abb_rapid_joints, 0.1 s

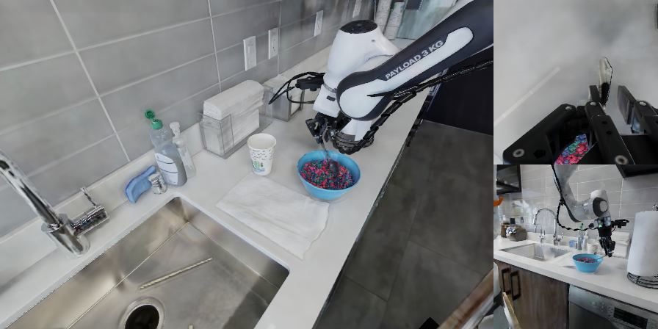R joints -24 8 23 -129 -18 149 -147, 593 -24 257, 23 -11 -97, -36 -93 3, 24. Camera 159 492 700, 67 -36 -64, -52 -86 -5
MoveAbsJ [-24.1,7.7,23.2,-128.7,-17.7,148.5,-147.4], vmax, fine, tool0;
g_MoveTo 24.4;

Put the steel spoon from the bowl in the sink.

MoveAbsJ [-24.2,8.8,23.2,-128.6,-17.5,150.8,-147.8], vmax, fine, tool0;
g_MoveTo 23.6;
